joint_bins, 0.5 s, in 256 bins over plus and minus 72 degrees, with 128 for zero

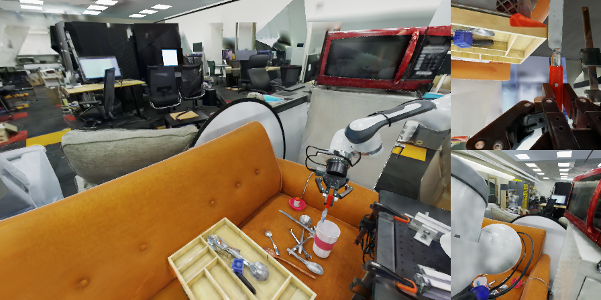R joints -105 76 54 -131 -28 122 -116, 344 -48 385, -9 87 -49, -100 -9 2, 16. Camera 335 585 903, 54 -68 -49, -79 -61 -3

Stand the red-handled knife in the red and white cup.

129 128 128 133 128 115 120 0
